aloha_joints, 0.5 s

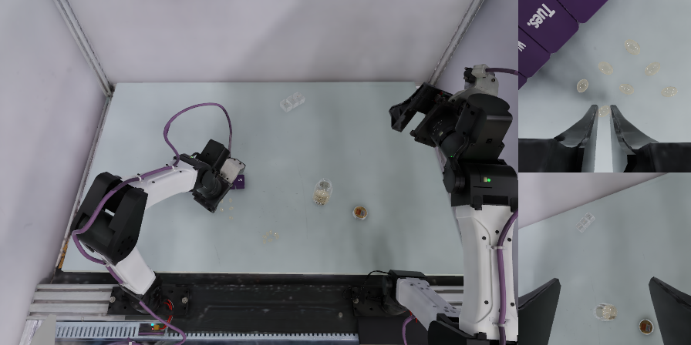R joints -3 57 78 -40 -6 21, 303 -293 382, 95 5 -32, -8 -92 -37, 85. L joints -29 96 54 -34 1 9, 262 164 23, 21 -14 -97, -61 -79 -1, 11. Camera -177 14 963, 51 2 -86, 1 -100 -1
[-0.500, 1.674, 0.944, -0.593, 0.018, 0.161, 0.13, -0.055, 0.998, 1.369, -0.702, -0.111, 0.367, 1.00]

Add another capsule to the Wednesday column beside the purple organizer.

[-0.490, 1.664, 0.924, -0.547, 0.038, 0.176, 0.00, -0.055, 0.998, 1.369, -0.702, -0.111, 0.367, 1.00]
